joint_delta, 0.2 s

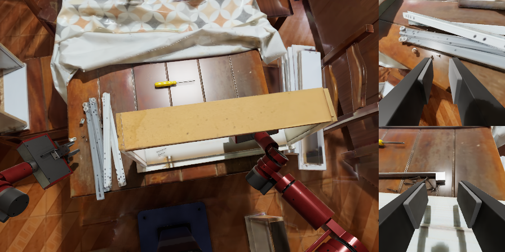R joints 115 -102 63 41 -30 -30 -135, 516 -286 61, 70 7 -72, 10 -100 0, 39. L joints -96 -67 135 -80 -38 30 40, 470 305 64, 41 -50 -76, -88 -43 -20, 21. Camera 260 8 984, 24 -11 -96, -16 -98 7

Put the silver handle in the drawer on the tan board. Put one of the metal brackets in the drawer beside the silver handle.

R528489501452491510514498 L421511517610298489628501
